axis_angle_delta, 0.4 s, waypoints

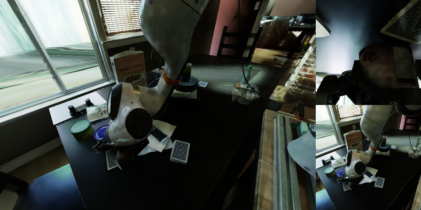R 656 295 21, 70 0 -71, 1 100 0, 86. Camera 249 431 463, 51 -63 -59, -80 -60 -4

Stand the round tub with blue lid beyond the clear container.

position: 0.0 0.0 1.0; rotation: 0.52 -0.75 -0.41 0.1; gripper: 6.0
